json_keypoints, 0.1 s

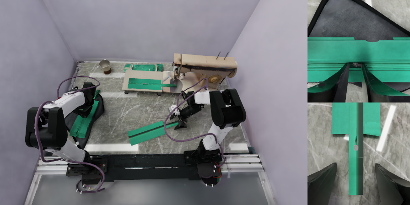R 207 -175 21, -21 79 -57, 97 25 -1, 68. L 290 353 62, 13 62 -77, 96 -27 -5, 24. Camera -134 -8 861, 51 -7 -86, -9 -100 2
{"right": {"points": [231.5, -270.4, 90.2, 163.8, -186.2, 21.9, 249.2, -164.4, 20.9]}, "left": {"points": [273.5, 277.5, 154.1, 310.6, 346.6, 60.6, 268.6, 358.5, 62.9]}}

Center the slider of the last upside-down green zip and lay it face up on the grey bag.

{"right": {"points": [231.5, -270.4, 90.2, 163.5, -186.2, 21.9, 249.5, -164.3, 20.9]}, "left": {"points": [274.3, 278.1, 175.1, 310.9, 347.6, 81.8, 268.8, 359.5, 84.4]}}
